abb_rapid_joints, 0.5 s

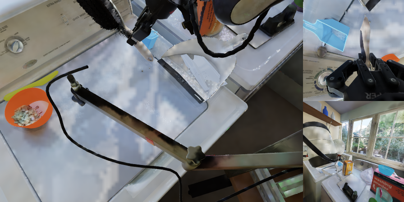R joints -28 64 73 -114 -69 152 13, 497 -487 108, 59 -9 -80, 39 90 19, 23. Camera 566 -62 533, -13 -44 -89, -96 28 0
MoveAbsJ [-27.6,64.3,73.0,-114.0,-68.9,151.6,12.7], vmax, fine, tool0;
g_MoveTo 23.2;

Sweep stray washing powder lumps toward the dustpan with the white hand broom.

MoveAbsJ [-23.6,54.1,66.0,-115.8,-55.2,160.4,6.1], vmax, fine, tool0;
g_MoveTo 0.0;
